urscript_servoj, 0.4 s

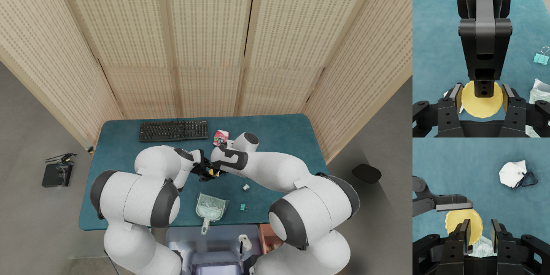R joints 16 3 9 -143 39 147 -58, 422 -1 136, -4 36 -93, 10 -93 -36, 24. L joints -21 3 8 -148 -81 135 94, 421 28 137, 8 -73 -67, -99 -10 0, 44. Camera -89 45 1193, 57 2 -82, 5 -100 1
servoj([0.2847, 0.0480, 0.1609, -2.4953, 0.6721, 2.5663, -1.0145]) # right
rq_move(183) # right
servoj([-0.3665, 0.0497, 0.1332, -2.5783, -1.4123, 2.3513, 1.6445]) # left
rq_move(123) # left

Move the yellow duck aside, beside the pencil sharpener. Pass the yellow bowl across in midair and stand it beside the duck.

servoj([0.2874, 0.0449, 0.1519, -2.4857, 0.6713, 2.5560, -1.0149]) # right
rq_move(244) # left
